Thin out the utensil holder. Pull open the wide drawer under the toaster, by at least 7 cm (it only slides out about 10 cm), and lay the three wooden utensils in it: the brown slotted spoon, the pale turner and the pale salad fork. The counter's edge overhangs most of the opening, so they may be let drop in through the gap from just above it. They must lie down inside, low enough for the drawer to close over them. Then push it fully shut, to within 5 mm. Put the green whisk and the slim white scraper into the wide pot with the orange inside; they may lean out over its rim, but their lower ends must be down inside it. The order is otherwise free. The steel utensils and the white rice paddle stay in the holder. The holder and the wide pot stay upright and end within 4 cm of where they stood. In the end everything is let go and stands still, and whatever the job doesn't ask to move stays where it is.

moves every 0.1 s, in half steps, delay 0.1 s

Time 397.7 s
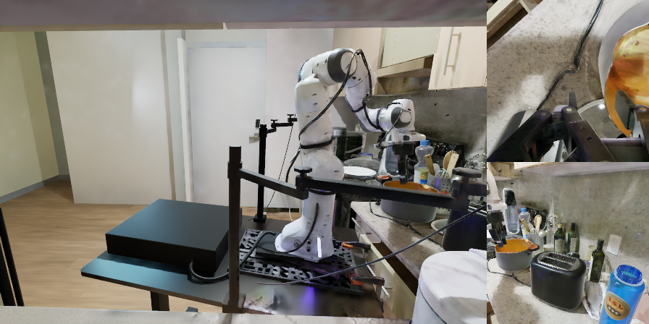C513 R679585515509598480562511578043e573474479

R584414606466476421500
R581412608476470417500
R578412608487464417500
R574412610495460417500
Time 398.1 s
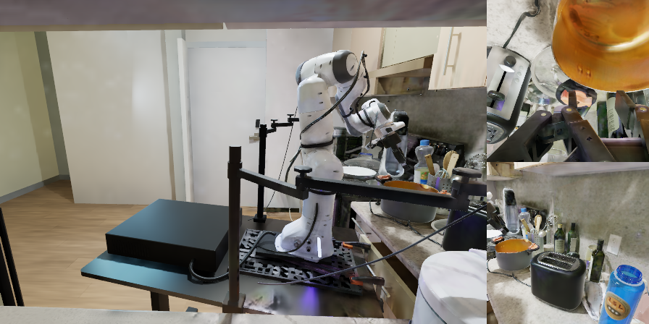C513 R691574529547581465553506584043e574474483

R578420603504456422500
R583430596510452428500e514500503
R580458573512458448500e541500496
R574488556511466466500
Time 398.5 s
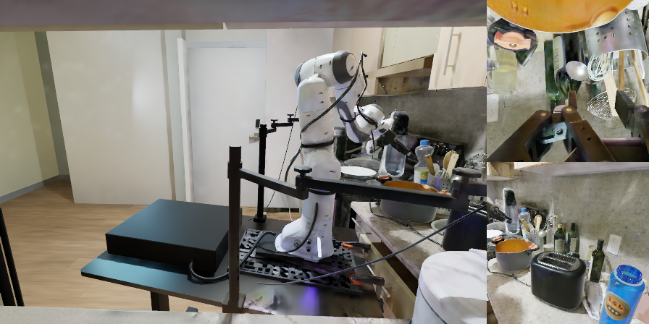C513 R704562542580555477533491594043e575475484

R550502544511478483500
R528502539510484493500
R512498540511488497500
R500490537508490497500
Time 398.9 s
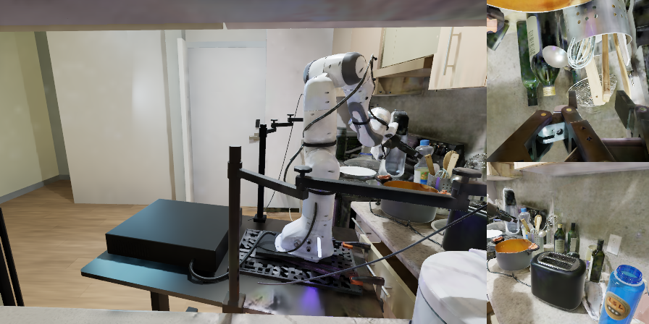C513 R712562544587547485524487596043e582475483

R496488533507492496500
R493488530507492496500
R493492524506494497500
R494494517
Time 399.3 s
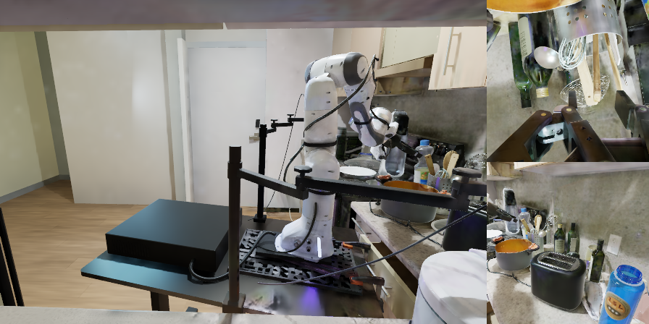C513 R712562546587547488521484596043e583475483

R494496509
R497496503
hold
hold
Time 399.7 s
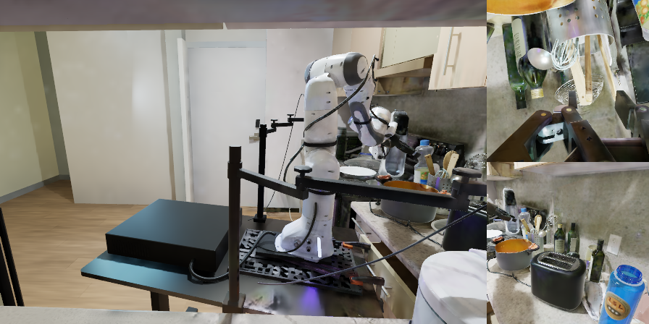C513 R712561548588547490520483596043e583475483

R499498499
R499498499
R500498497
R500498497
R500498497
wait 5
R524520501500494500500
R551538503501488499500
R575556501503486500500
R592572501506486506500
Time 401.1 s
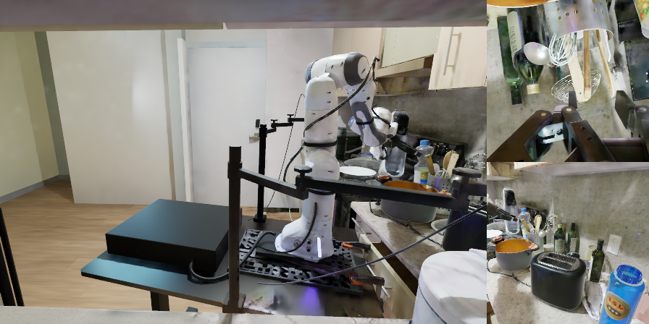C513 R714561548590543493516484597043e585475482

R596572505506490508500
R595566509506494508500
R575550512506496508500
R555534510506500506500
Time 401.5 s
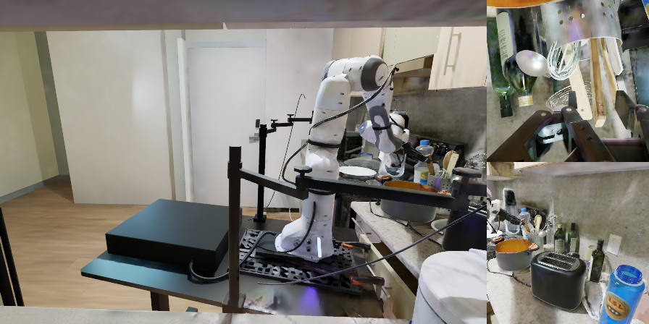C513 R725569546590544497511483598043e598478479

R537520508503500503460
R523510506501500501460
R514504506499500501460
R511504503499500501469
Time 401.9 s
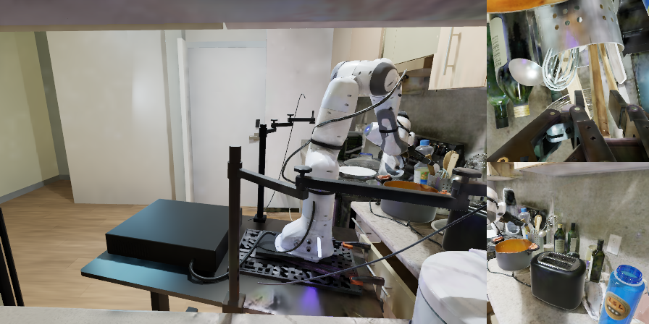C513 R729571547589546499511481598026e605480477

R509504503499500501478
R509504503499500501487
R504484499499500501490
R500466494499500501490
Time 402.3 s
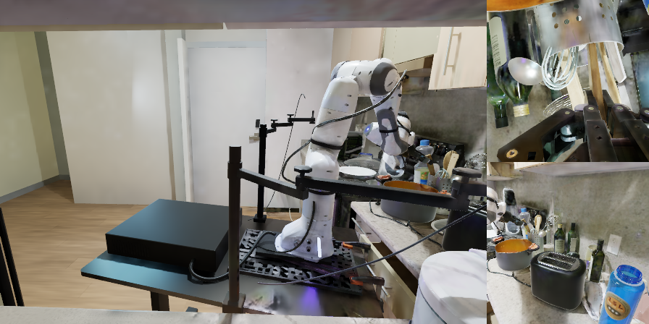C513 R729571547589546499511481598009e604480477

R491432489499500501490
R484402482
R474376475
R467362470
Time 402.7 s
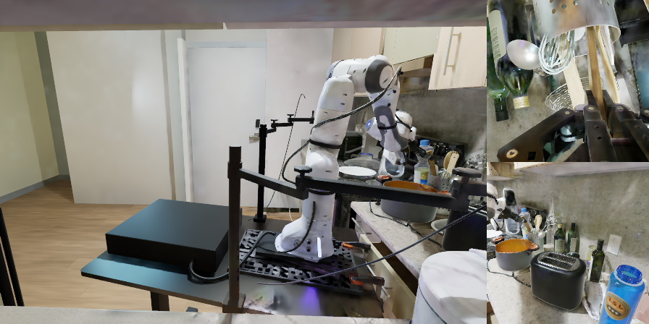C513 R729564546589547499511480597009e599478478

R455362469
R443368466
R435374464494502500490
R429378461494502500490
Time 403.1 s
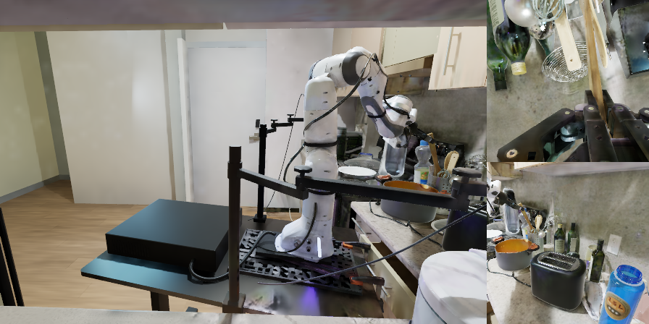C513 R725543545589546500511479597009e582475481

R433396465493502499490
R440414469494500500490
R457452478
R473484482
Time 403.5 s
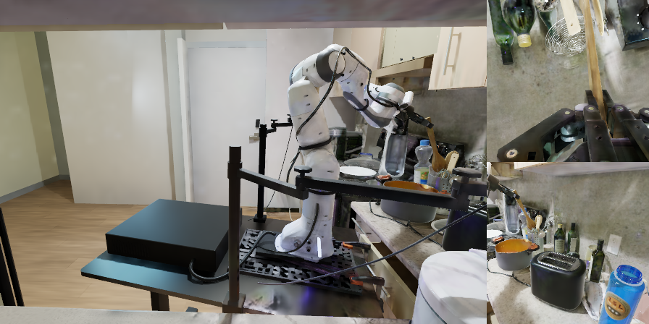C513 R717526541589545499512480597009e565475483

R487506487496498504490
R496516490497498506490
R499516493497498506490
R499514496497498506490
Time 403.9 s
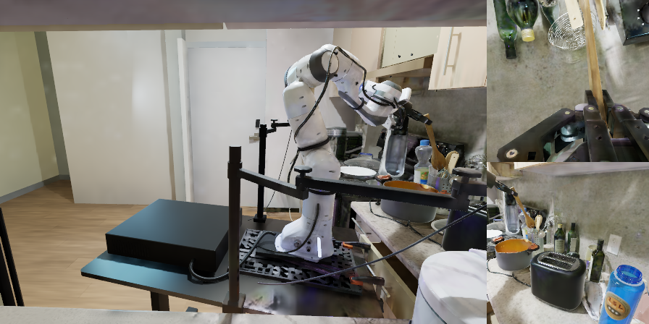C513 R714524540590545498512480597009e561475483

R500510497
R500506500
R500504503
hold
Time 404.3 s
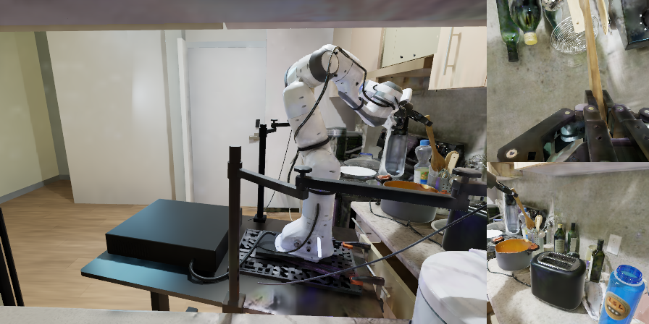C513 R714525539589546498511482598009e561475483

hold
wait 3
R486476497
R472452494
R435450475482498513490
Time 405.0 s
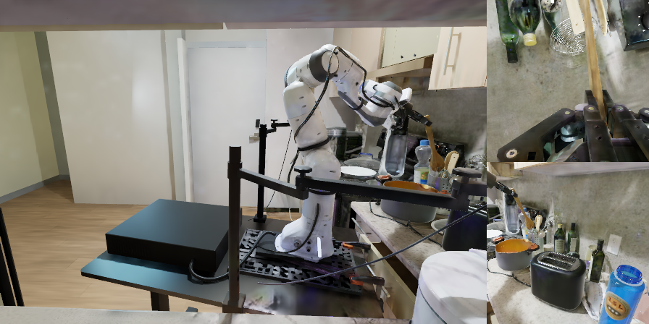C513 R714524540588547499511481598009e560475482

R402456454461498523490
R382494434445494536490
R377526423437488544490
R384558413435480551490
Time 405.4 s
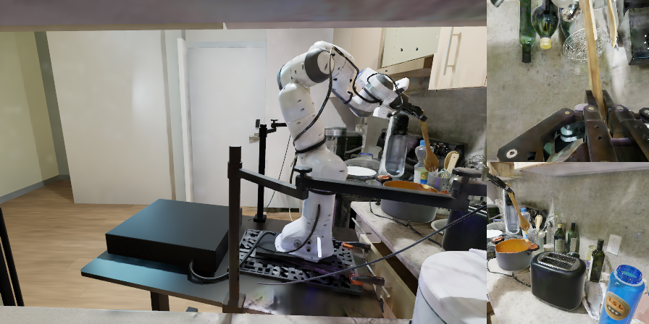C513 R703520535581558493509500600009e554476475

R392576407437474555490
R402586406441470560490
R406590407442466561490
R408592409448462561490
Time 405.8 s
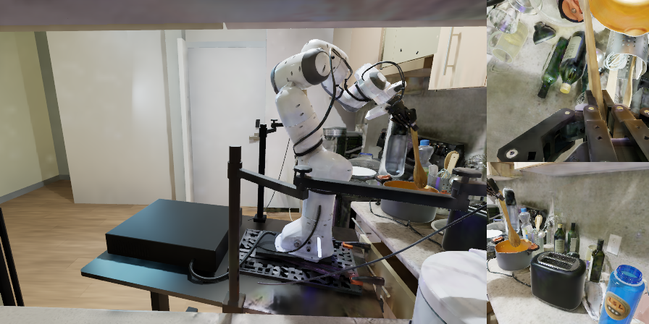C513 R688532523563575481491531595009e549477467

R408592409451458561490
R409592407455454562490
R410590406458452562490
R410588406462450561490
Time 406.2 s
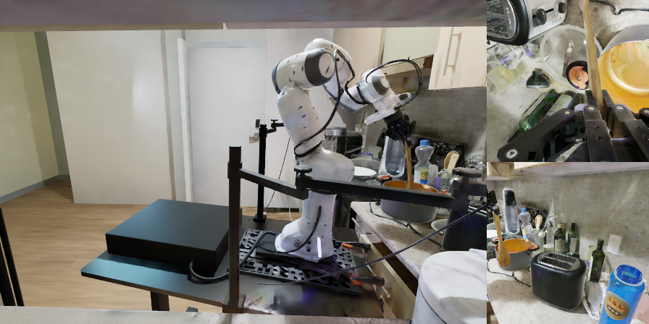C513 R675548511540587472458545579009e549477462

R412588407465448561490e490506476
R412588407468446561490
R412586407471446561490
R413588409473444561490
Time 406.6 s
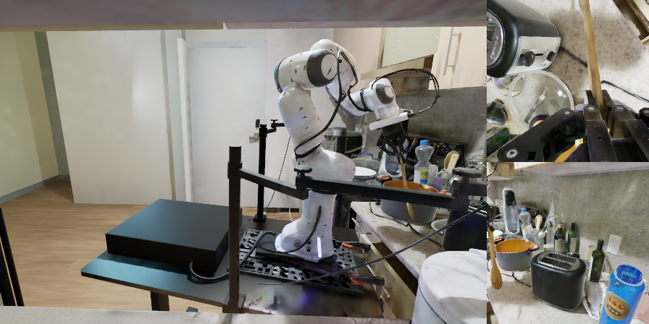C513 R663563498519592465425536555009e551477459

R415590410476444561490
R416598411478444562490
R420604413478444562490
R432618418481448557491
